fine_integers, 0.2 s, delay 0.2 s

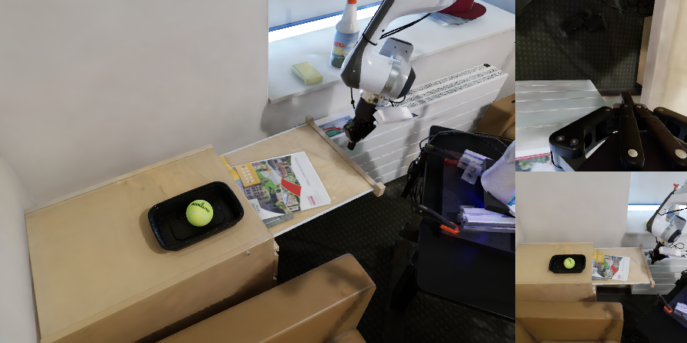R 408 -142 -33, 17 22 -96, 61 74 27, 0. Camera 376 780 762, 25 -64 -72, -93 -36 0
40806,-14208,-3295,10250,28537,4006,31

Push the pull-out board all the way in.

43442,-10861,-3779,10323,28493,3682,0
